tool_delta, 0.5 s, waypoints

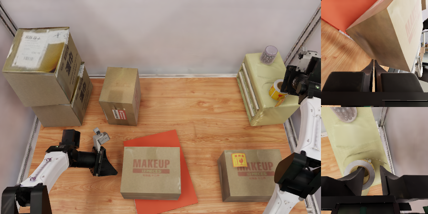R 491 803 546, 17 66 73, 98 -2 -22, 39. L -180 941 256, 86 51 10, 48 -71 -52, 0. Camera 1027, -1 87 49, 100 1 0

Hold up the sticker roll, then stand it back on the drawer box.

R494500501500498499463 L512512481503504500515
